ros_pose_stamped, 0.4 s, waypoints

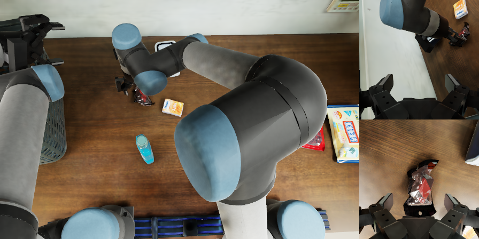R 476 168 67, 0 0 -100, 30 -95 0, 85. L 465 341 337, 55 -58 -60, -56 27 -78, 85. Camera 19 57 894, 37 -4 -93, -4 -100 2
right_pose: {position: {x: 0.4757, y: 0.1681, z: 0.0670}, orientation: {x: -0.988, y: -0.152, z: -0.001, w: 0.002}}
right_gripper: {position: 0.0848}
left_pose: {position: {x: 0.4650, y: 0.3411, z: 0.3368}, orientation: {x: -0.420, y: 0.788, z: -0.433, w: 0.120}}
left_gripper: {position: 0.0848}

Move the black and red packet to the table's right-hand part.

right_pose: {position: {x: 0.4766, y: 0.1705, z: 0.0223}, orientation: {x: -0.989, y: -0.149, z: 0.001, w: 0.000}}
right_gripper: {position: 0.0850}
left_pose: {position: {x: 0.4648, y: 0.3411, z: 0.3368}, orientation: {x: -0.420, y: 0.789, z: -0.432, w: 0.121}}
left_gripper: {position: 0.0850}
